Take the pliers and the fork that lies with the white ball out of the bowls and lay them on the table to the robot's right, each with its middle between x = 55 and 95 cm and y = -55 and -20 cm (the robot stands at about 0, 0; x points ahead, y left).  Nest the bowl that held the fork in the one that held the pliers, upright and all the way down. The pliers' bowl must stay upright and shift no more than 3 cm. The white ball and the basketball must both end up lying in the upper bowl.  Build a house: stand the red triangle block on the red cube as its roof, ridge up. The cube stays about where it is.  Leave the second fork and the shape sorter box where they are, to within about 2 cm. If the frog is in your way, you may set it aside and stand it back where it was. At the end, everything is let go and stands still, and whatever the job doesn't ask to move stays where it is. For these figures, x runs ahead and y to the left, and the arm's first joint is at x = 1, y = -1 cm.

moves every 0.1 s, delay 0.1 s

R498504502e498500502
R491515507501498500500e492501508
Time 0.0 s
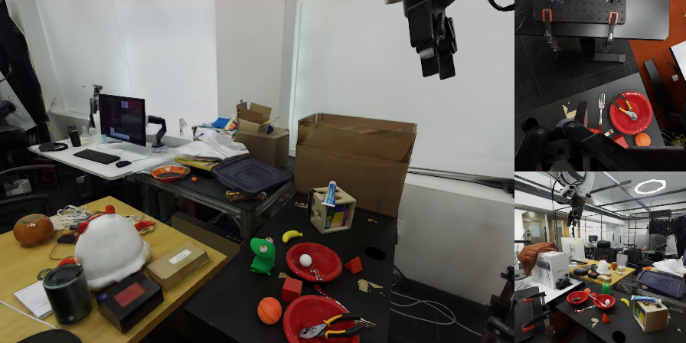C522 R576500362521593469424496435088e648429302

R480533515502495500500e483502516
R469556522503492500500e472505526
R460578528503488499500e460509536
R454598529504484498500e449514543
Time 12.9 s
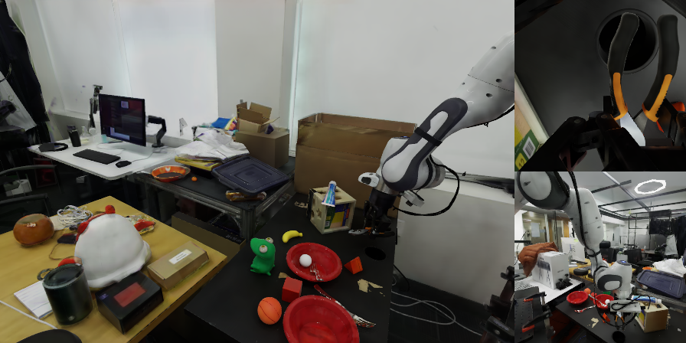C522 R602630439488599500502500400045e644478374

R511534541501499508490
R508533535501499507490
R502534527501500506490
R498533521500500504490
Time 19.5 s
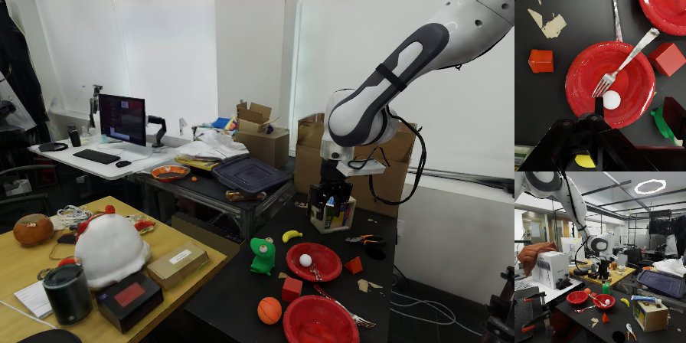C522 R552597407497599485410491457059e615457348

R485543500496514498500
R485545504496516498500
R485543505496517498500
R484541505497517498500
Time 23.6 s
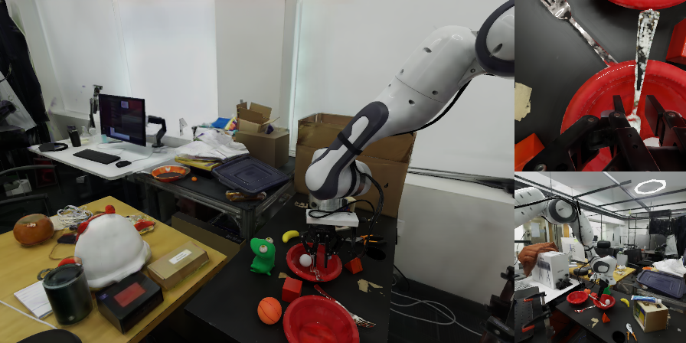C522 R550634402498596471401502512027e602484358

R491518503
R491517503
R491517502
R491517502
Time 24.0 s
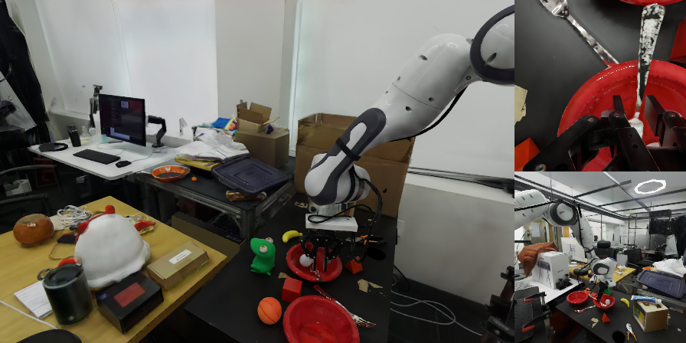C522 R549638401498596471401502512027e601487359

R492514503
R492511503
R492509504
R492508504
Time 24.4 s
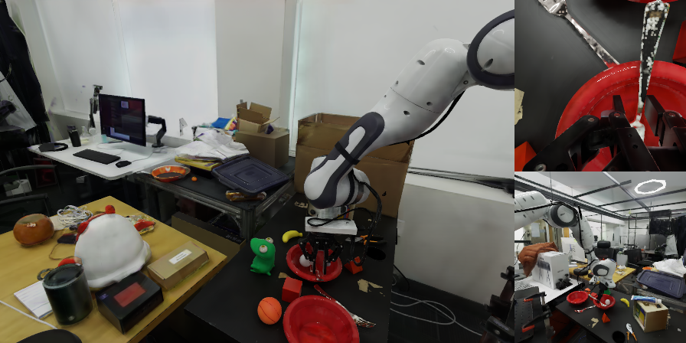C522 R549640401499596471401502512027e601488359

R492508503
R492508503
R494507502
R496505502
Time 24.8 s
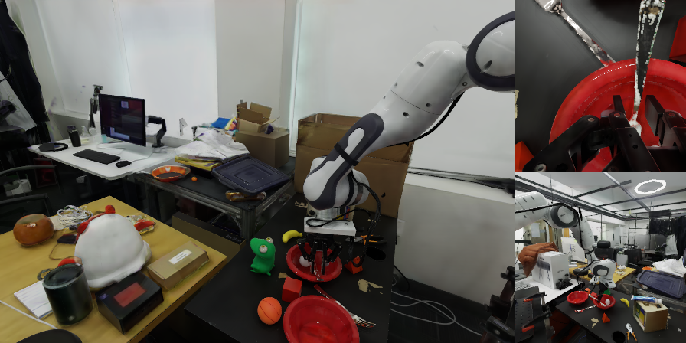C522 R548640402497596472401501512027e600489359

R498503501
hold
hold
hold
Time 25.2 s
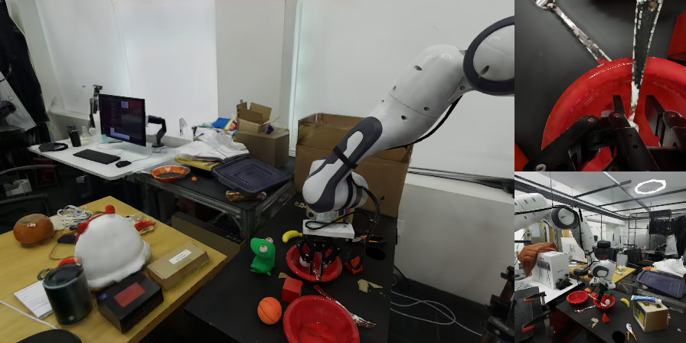C522 R547642402497596473401500512027e600491359

hold
hold
hold
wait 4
R501498500500500500473
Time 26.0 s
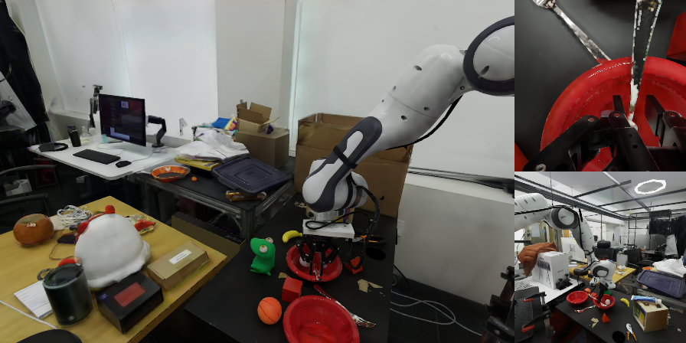C522 R547642402497596473401500512027e600491359

R501498500500500500473
R501498500500500500476
R501498500500500500487
R501498500500500500491
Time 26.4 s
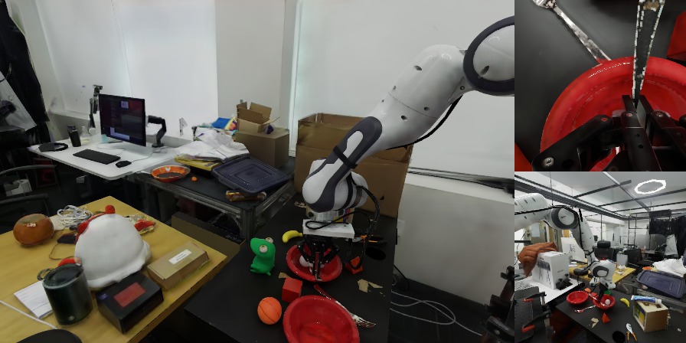C522 R547642402497596473401500512009e600491359

R501498500500500500491
R500488495500500500491
R500477490
R500465485
R501457482
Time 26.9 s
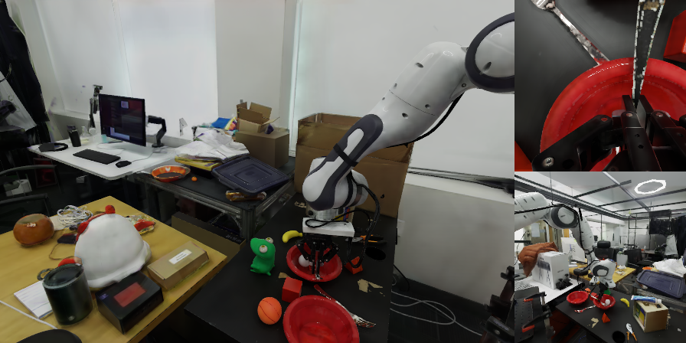C522 R546639402496596473401499512009e601488359

R502456483
R504458485
R506464487
R507468488498501497491
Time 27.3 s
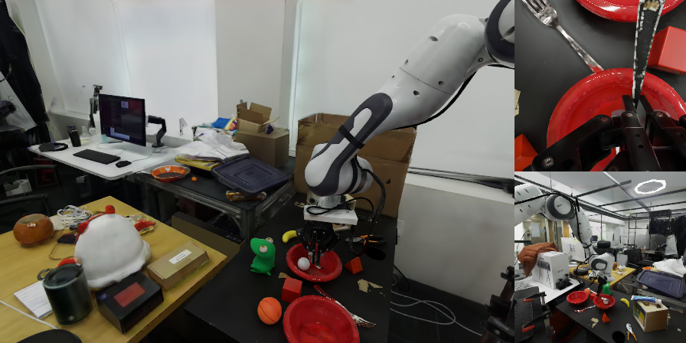C522 R545628400494596474401497511009e602479356

R507479490498502497491
R506487491499502497491
R506494492499502497491
R506497493499502497491
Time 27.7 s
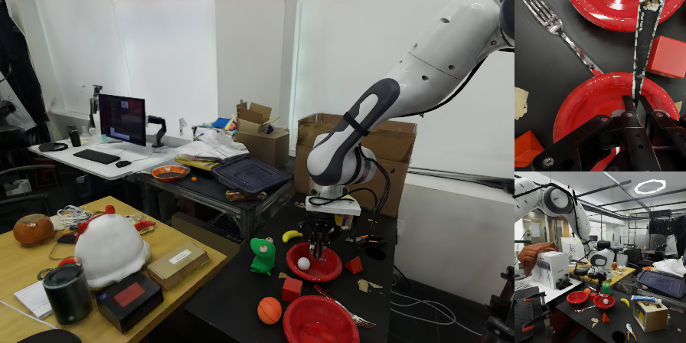C522 R545622399494596473401497510009e604474354

R505498494499502497491
R504497495499502497491
R503497496499502497491
R502497498
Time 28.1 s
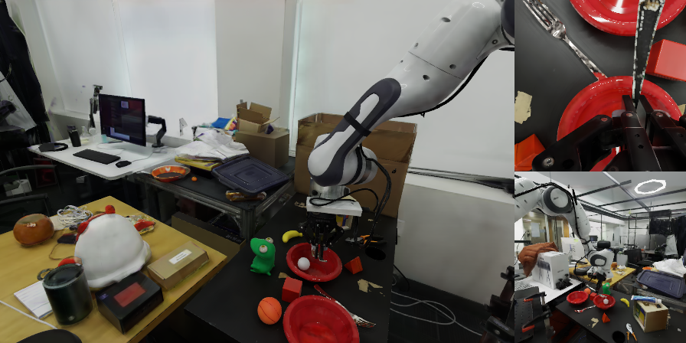C522 R546622398495596472401498511009e604474354

R502498499
hold
hold
hold
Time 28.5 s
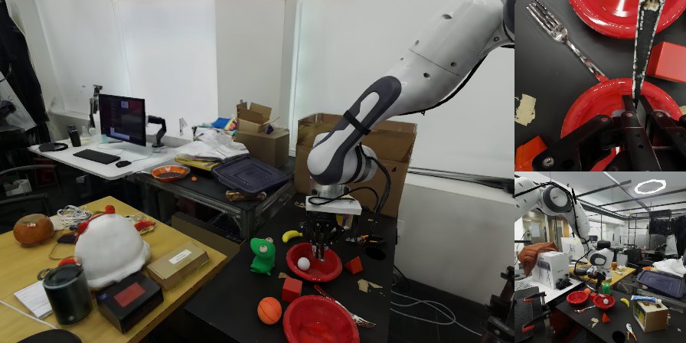C522 R546621397497596472401500512009e603473353

hold
hold
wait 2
R513503506503496501491
R527504512505493502491
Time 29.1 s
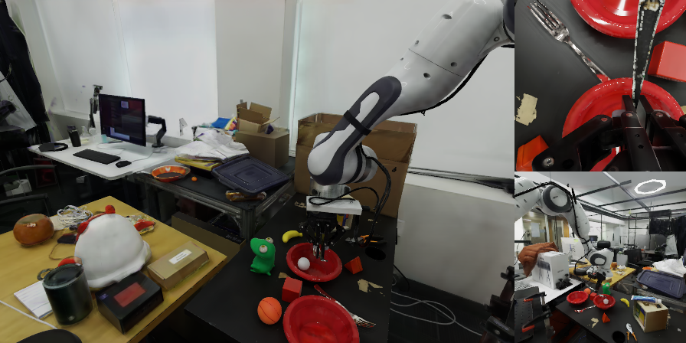C522 R547621397497596472401500513009e603473353

R534505515506491502491
R541505518507490503491
R543504520507489503491
R546504521507488503491
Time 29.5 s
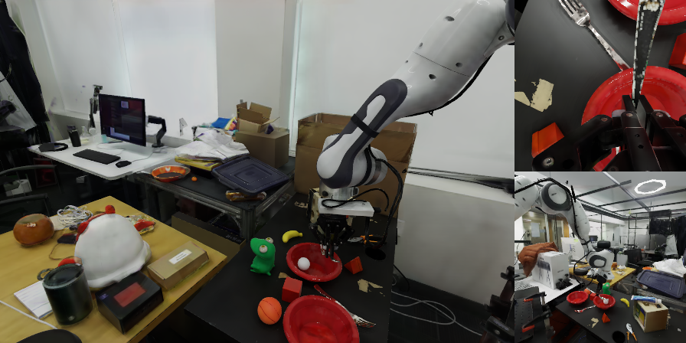C522 R556623401498597476400499507009e605471354

R536502516506490503491
R536502516506490503491
R537503517507489503491
R541503519508488503491
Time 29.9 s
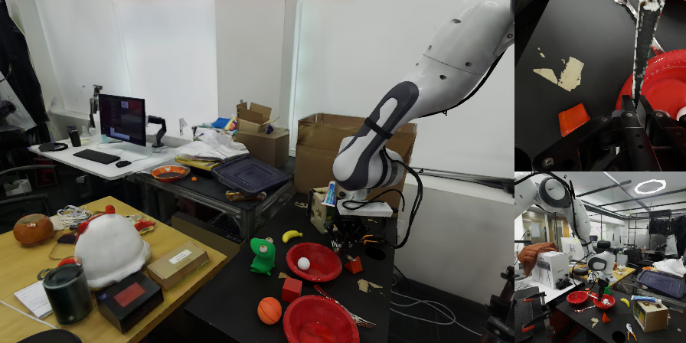C522 R568625405498598480400498500009e610470356

R535503516506490503491
R536502516506490503491
R537502517507489503491
R540503519508488503491
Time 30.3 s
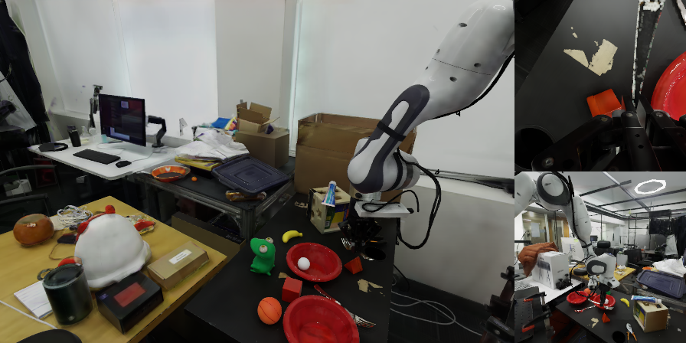C522 R580626410498599485400496492009e614469359

R532502515506489503491
R533502515506489503491
R534502517506489503491
R537503519507488504491
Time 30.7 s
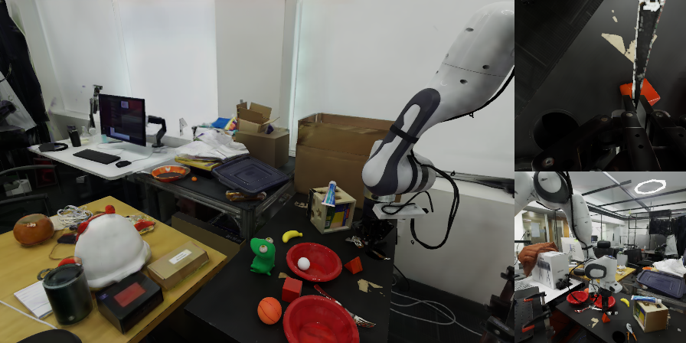C522 R592628414498599490401496485009e620468361

R529502515506490503491
R530502516506489504491
R530503517507489504491
R533504520507488504491
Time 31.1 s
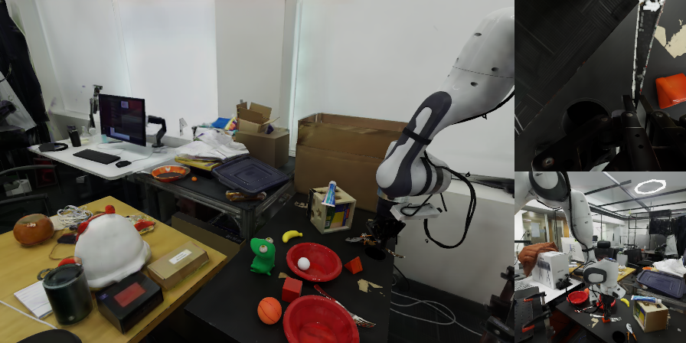C522 R604629419497600494403496477009e626468364

R527504517506490504491
R525505523506489504491
R522507528507489504491
R524509534508488504491
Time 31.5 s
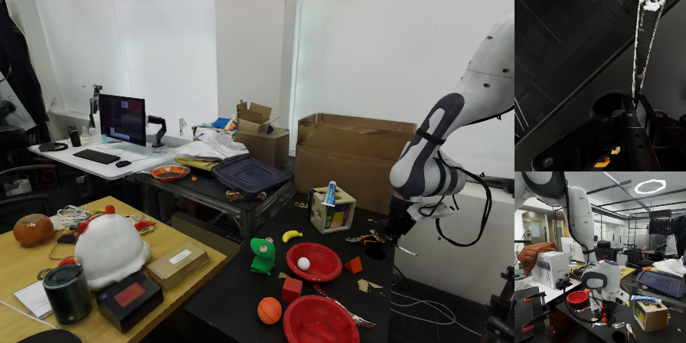C522 R615629424496600498405496470009e633468367

R517510531507490504491
R512512538507490504491
R507513546507489504491
R505514554508488504491
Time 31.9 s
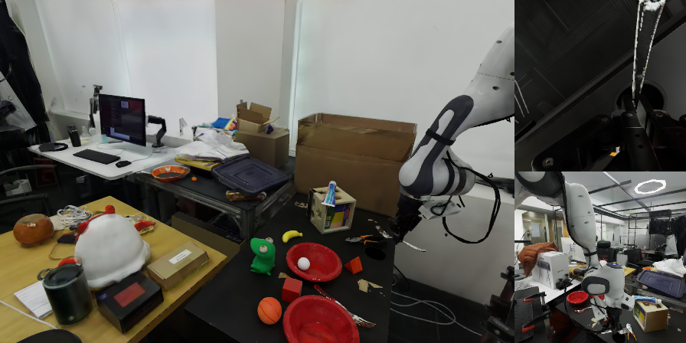C522 R623630430495600502407496463009e640470369

R502513547507490504491
R498514549507490504491
R493514551507489504491
R490514557507488504491
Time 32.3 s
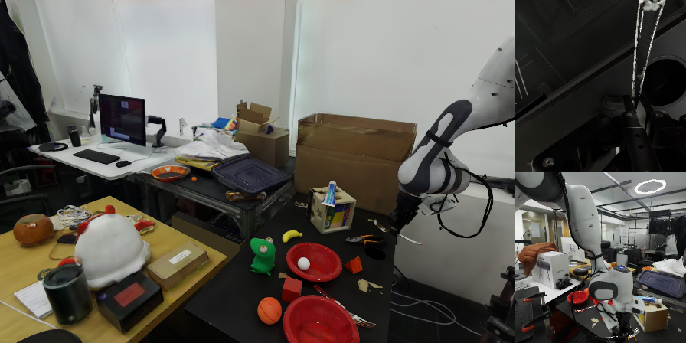C522 R626631442493599507411497455009e644475372

R491513548506490504491
R491514549506490504491
R491515552506490504491
R490515557506489504491
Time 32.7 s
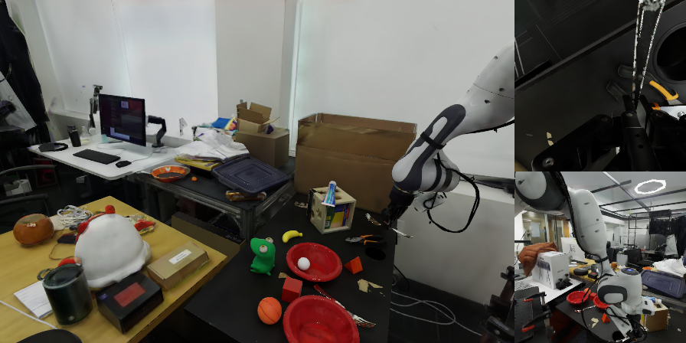C522 R625632454490599512414498448009e646481375

R491514548506491503491
R492518549507490504491
R492520548507489504491
R492521547507489504491
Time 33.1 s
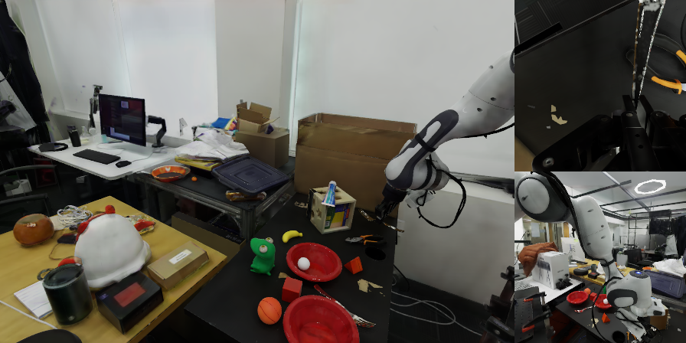C522 R623634465488598516419499442009e648489378

R494524542506491503491
R495525535505493503491
R495525529504494503491
R496523525504495503491
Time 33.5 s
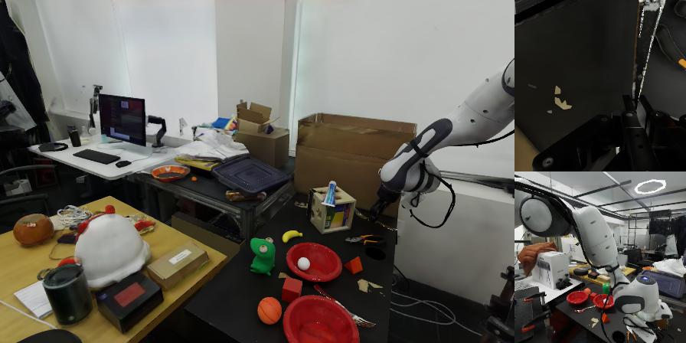C522 R621639474485597518423500436009e649498380

R497520521503496502491
R499518518503497502491
R499516515503498502491
R499516514503498502491
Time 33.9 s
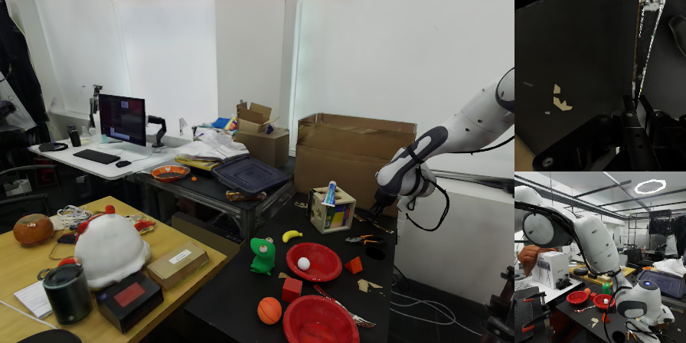C522 R620643477484597519424500435009e649504381

R499516513502498502491
R499514512502498501491
R499511511502498501491
R499508511503498501491
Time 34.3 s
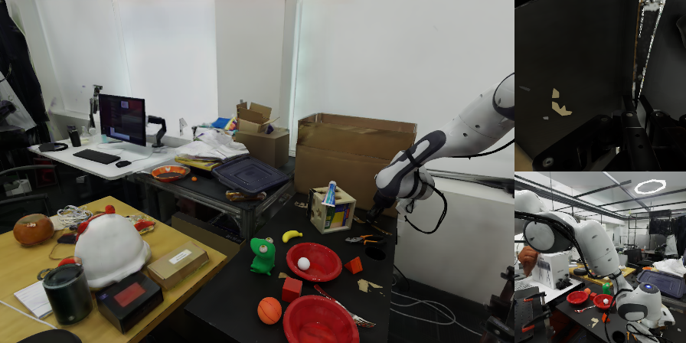C522 R620646477484597519424500435009e649507381

R499506510503498501491
R499506510502498501491
R499505510502498501491
R500505508
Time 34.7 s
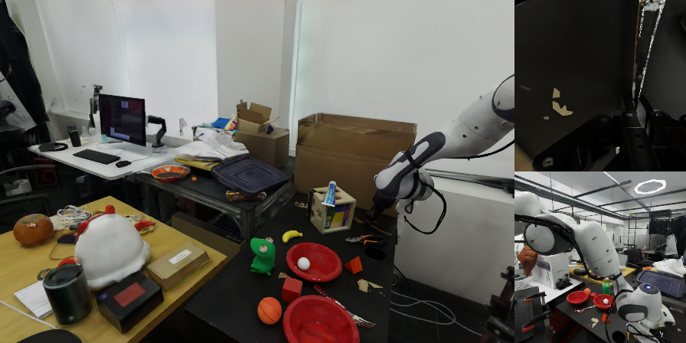C522 R620646478484597520425500434009e649509381

R501504506
R502503503
R501501502
hold
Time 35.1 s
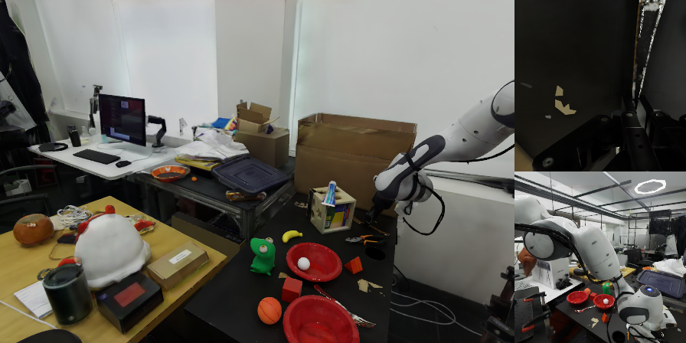C522 R620648480483596521425501434009e650512381

R499498499
R498498498
R499499498
R500499498
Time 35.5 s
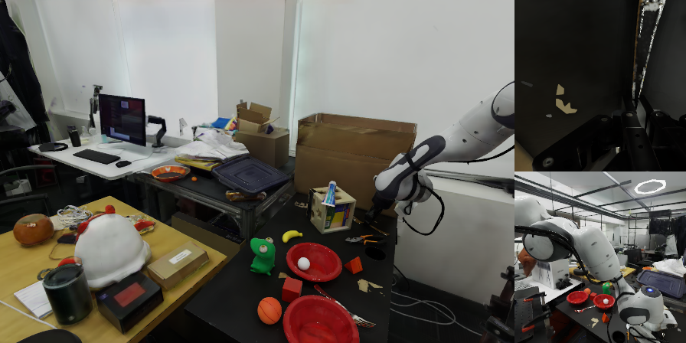C522 R620648480482596521425501433009e650512381

R501499498
R501499498
R501499498
R501499498
R501499498500500500516
R501498498500500500516
R501498498500500500516
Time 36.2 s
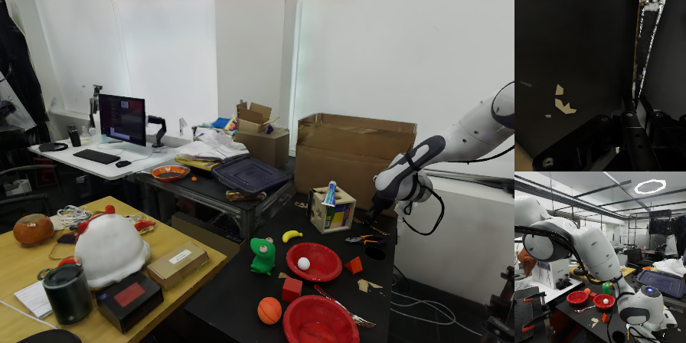C522 R620648480482596521425500433014e650512381

R501498498500500500506
R501498498
R501498499
R501498499
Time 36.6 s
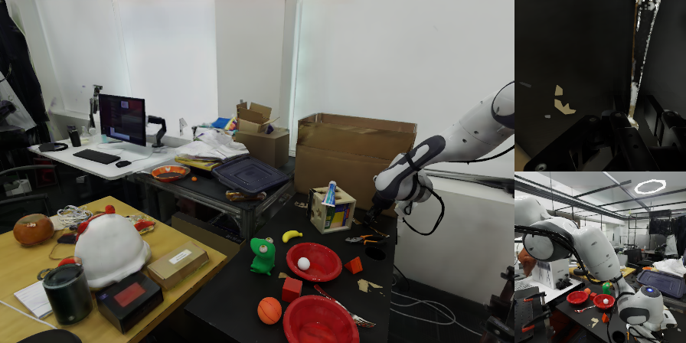C522 R620648480482596521425500433025e650512381

hold
hold
hold
hold
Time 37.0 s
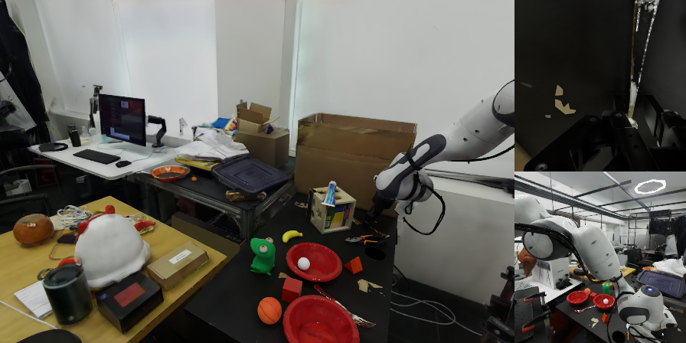C522 R620647480482596520425500433025e650511381

hold
hold
R501485500
R502470498
R494456487496500501500
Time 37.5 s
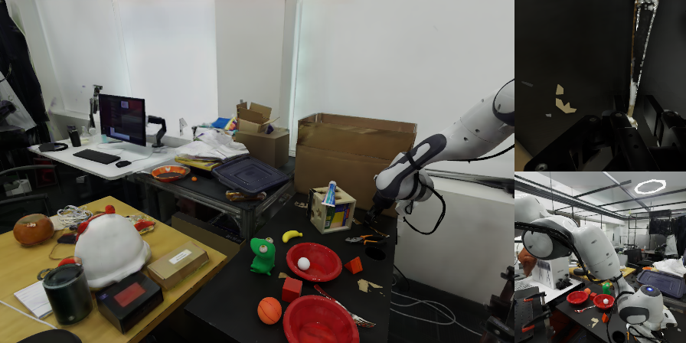C522 R620646480482596521425501433025e651509381

R485446475492499502500
R474454464490500503500
R468465458489501503500
R466476456489502503500
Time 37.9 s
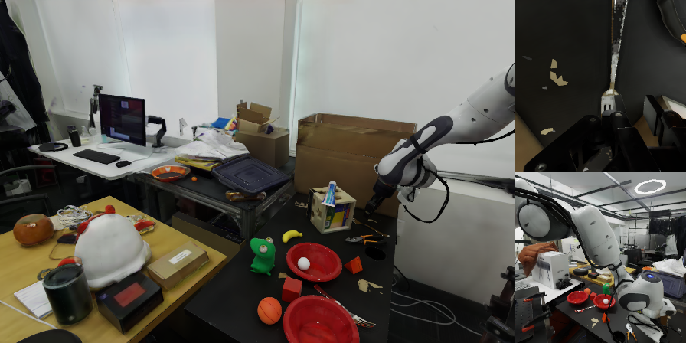C522 R616633476480597517427497431025e651497380

R465486456489502502500
R464491458490502502500
R463492460490502502500
R462492462490503502500
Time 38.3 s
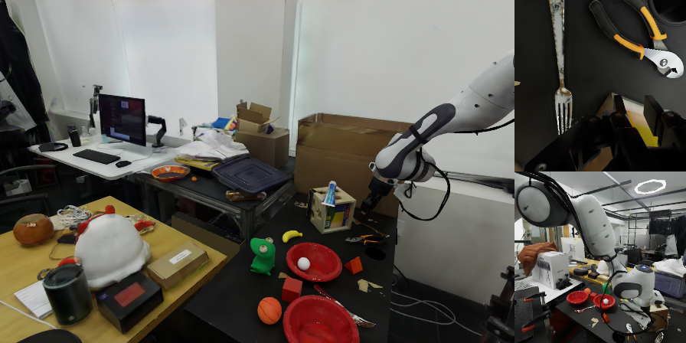C522 R606629465478597509428490431025e649489378

R462492463490503502500
R462491465491503502500
R462491465491503502500
R462491465491503501500
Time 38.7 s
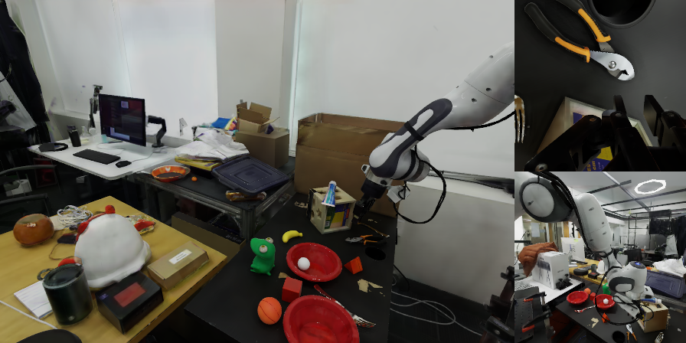C522 R595628454476597502429483431025e646485377

R462491466490503501500
R462492466490503501500
R461492467490503502500
R463493469491503502500
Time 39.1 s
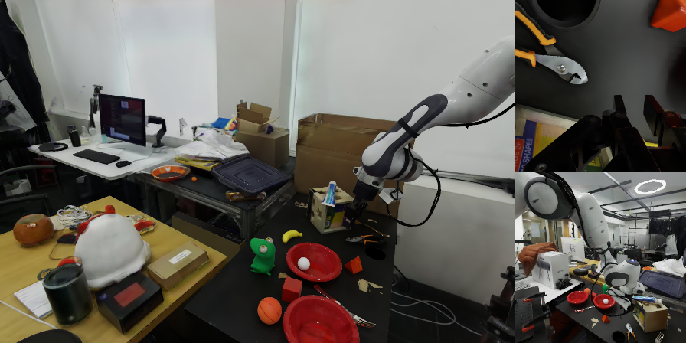C522 R584627444474596494430477432025e642483375

R465495470490503502500
R467496472490503501500
R472496477491503501500
R475499481492503501500
